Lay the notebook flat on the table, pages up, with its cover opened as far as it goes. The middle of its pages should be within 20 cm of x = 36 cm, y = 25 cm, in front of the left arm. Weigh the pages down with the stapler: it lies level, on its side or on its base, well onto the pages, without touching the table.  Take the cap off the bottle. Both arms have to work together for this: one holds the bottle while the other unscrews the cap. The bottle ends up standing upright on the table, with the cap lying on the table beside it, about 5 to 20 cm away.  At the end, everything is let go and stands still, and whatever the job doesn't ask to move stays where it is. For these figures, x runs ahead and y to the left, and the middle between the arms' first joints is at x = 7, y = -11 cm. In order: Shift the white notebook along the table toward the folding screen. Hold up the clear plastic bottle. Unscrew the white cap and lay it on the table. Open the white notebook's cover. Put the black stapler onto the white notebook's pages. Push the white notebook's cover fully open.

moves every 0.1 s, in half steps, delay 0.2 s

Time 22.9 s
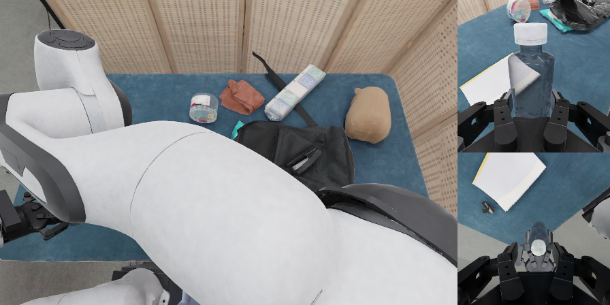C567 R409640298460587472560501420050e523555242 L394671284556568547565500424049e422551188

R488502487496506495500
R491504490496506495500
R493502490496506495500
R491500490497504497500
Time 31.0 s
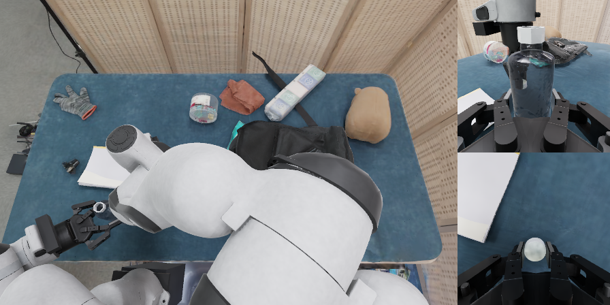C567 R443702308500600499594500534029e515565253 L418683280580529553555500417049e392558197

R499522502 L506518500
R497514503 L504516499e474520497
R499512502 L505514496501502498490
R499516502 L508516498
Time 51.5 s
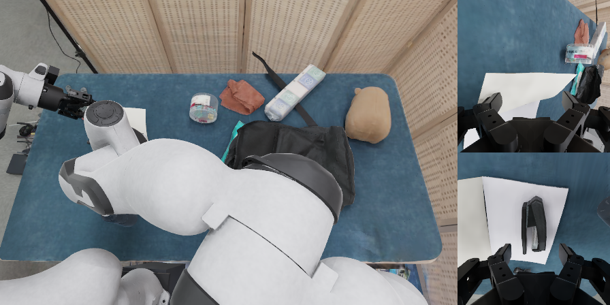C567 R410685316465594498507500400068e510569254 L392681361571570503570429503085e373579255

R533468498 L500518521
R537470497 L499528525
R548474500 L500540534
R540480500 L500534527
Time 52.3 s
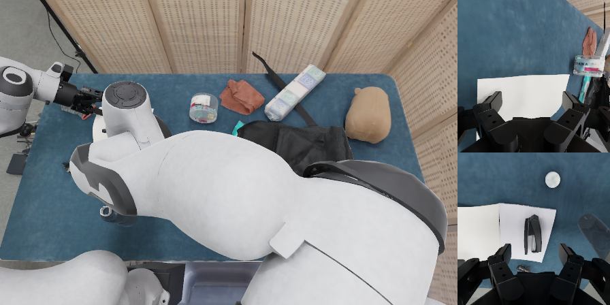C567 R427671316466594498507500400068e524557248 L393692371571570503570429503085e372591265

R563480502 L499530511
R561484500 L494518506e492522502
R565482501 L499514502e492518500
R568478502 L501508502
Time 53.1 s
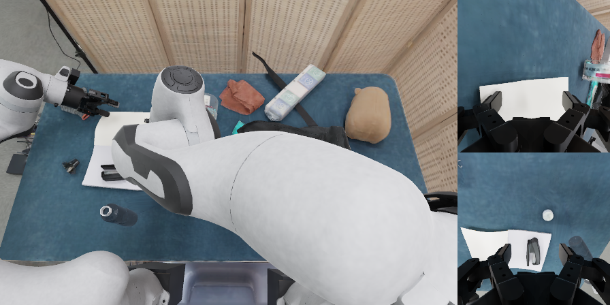C567 R452663318466594498507500400068e538548240 L392698374571571503571429503085e371597268

L492466486
L487458485
L490470488
L495480491
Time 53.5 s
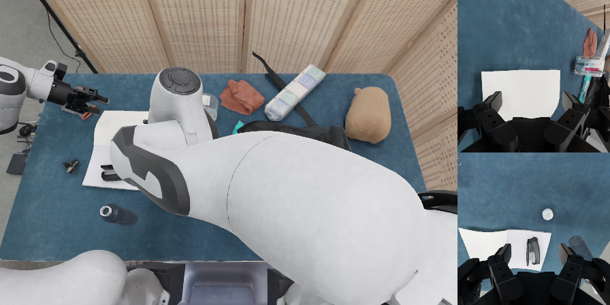C567 R451664318466594498507500400068e537548240 L388688370571571503571429503085e371592264

L498486494
L492478494
L491478492
L496484493
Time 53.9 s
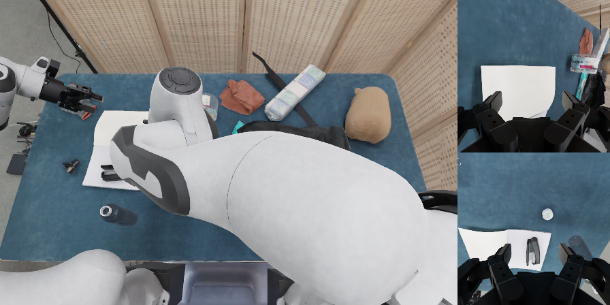C567 R451664318466594498507500400068e537548240 L387684369571571503571429503085e371588262

L498488494
L496486495
L496486495
L496488495
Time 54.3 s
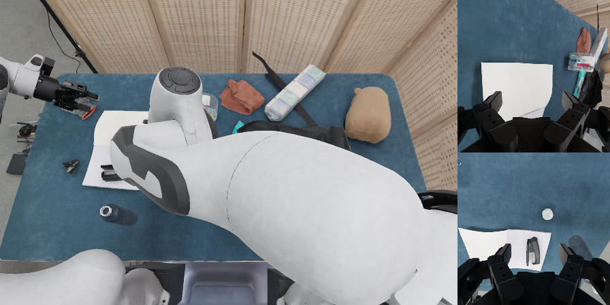C567 R451664318466594498507500400068e537549240 L385680368571571503571429503085e371587260

L499494496e493504490
Le491506492
hold
hold
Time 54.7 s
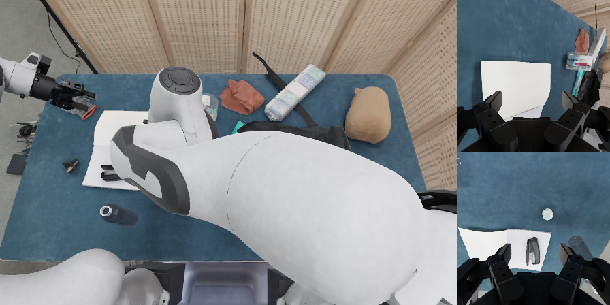C567 R451664318466594498507500400068e537549240 L385678367571571503571429503085e371586260

hold
hold
hold
hold
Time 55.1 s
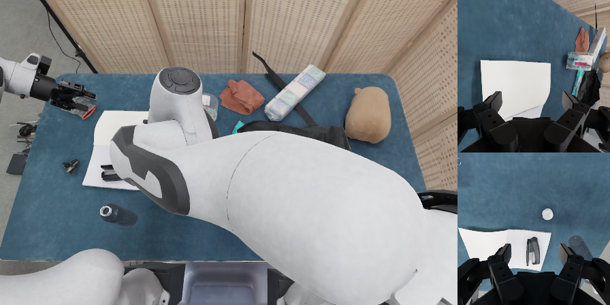C567 R451664318466594498507500400068e537549240 L385678367571570503570429503085e371586259

hold
hold
hold
hold
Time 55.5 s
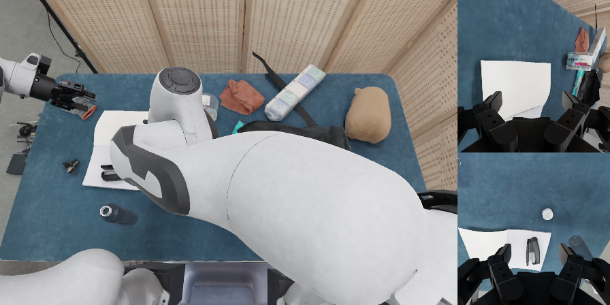C567 R451664318466594498507500400068e537549240 L385678367571570503570429503085e370586259

hold
hold
hold
hold
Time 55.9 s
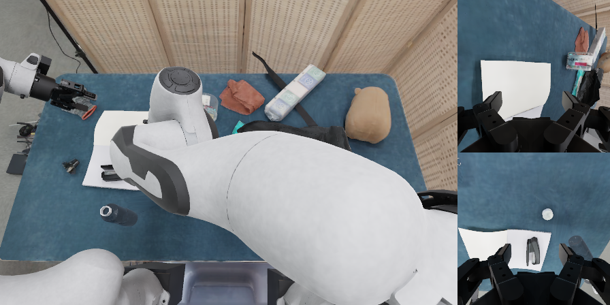C567 R451664318466594498507500400068e537549240 L385678367571570503570429503085e370587259

hold
hold
hold
hold
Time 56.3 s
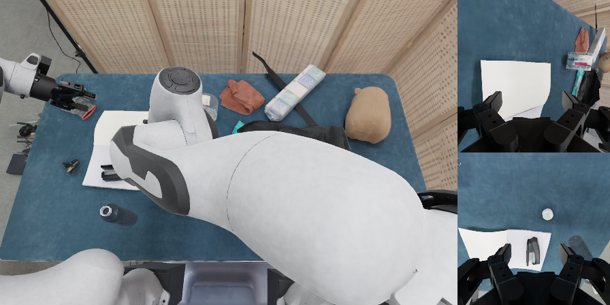C567 R451664318466594498507500400068e537549240 L385678367571570503570429503085e370587259

hold
hold
hold
hold
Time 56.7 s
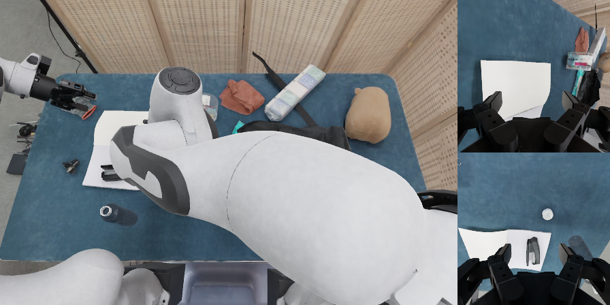C567 R451664318466594498507500400068e537549240 L385678367571570503570429503085e370587259

done
